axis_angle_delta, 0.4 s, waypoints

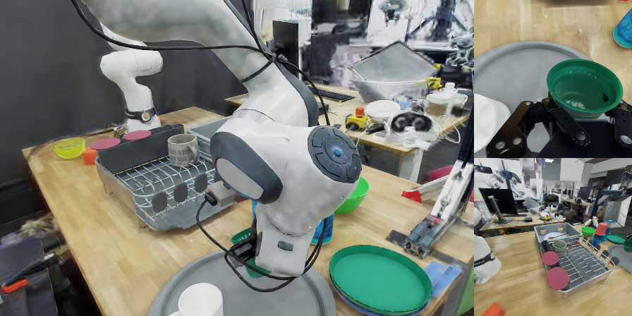R 524 -136 88, 8 56 -83, 100 -4 7, 63. Camera 236 -520 515, 51 75 -42, 81 -58 -6

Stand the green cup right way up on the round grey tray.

position: 2.1 -0.5 -0.8; rotation: 0.98 -0.01 -0.22 22.7; gripper: 2.3
